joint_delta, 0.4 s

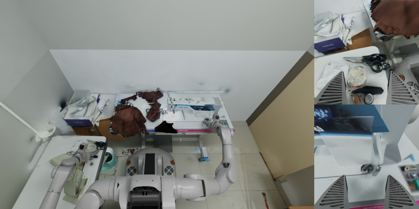R joints -74 -57 5 -84 52 -58 5, 636 -563 62, 69 -6 -72, -9 -100 0, 103. L joints 147 42 -62 -143 -53 61 -10, 351 475 96, 64 2 -77, -17 -97 -17, 110. Camera -129 -41 1233, 64 -2 -77, -1 -100 1

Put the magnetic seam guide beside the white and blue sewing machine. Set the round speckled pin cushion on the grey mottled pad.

R555479427568458545585482 L549658474640546468349490
